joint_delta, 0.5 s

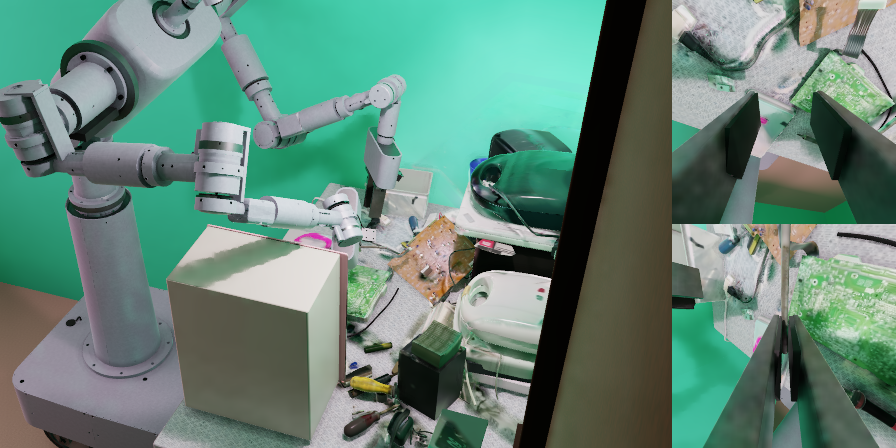R joints -121 -84 143 -82 148 30 25, 464 24 132, -7 60 -79, 21 -77 -60, 4. L joints 0 115 85 76 -166 125 -39, 464 155 154, -9 -14 -99, 53 -84 7, 41. Camera 944 -1404 1293, -28 76 -59, 94 35 0

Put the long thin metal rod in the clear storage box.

R449427549543539370597496 L351473406330500513841499
